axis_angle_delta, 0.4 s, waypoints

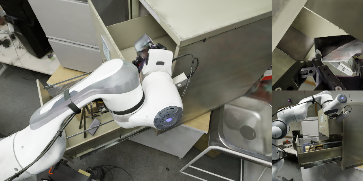R 639 -286 633, 83 47 -30, -56 63 -54, 54. Camera 156 -453 1107, 51 22 -83, 39 -92 -1

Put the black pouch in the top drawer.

position: 0.2 1.1 -0.2; rotation: -0.10 0.03 -0.99 1.0; gripper: 1.4
